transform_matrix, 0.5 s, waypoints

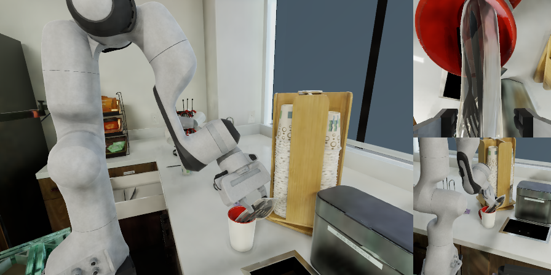R 400 -234 160, 8 -68 -73, 99 13 -1, 57. Camera -14 -582 506, 55 80 -26, 82 -58 -4
matrix: -0.100 0.992 0.082 0.400 0.719 0.129 -0.683 -0.234 -0.688 -0.009 -0.726 0.160; gripper: 0.057

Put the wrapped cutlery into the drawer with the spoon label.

matrix: -0.094 0.992 0.087 0.401 0.720 0.129 -0.682 -0.235 -0.688 -0.001 -0.726 0.160; gripper: 0.039
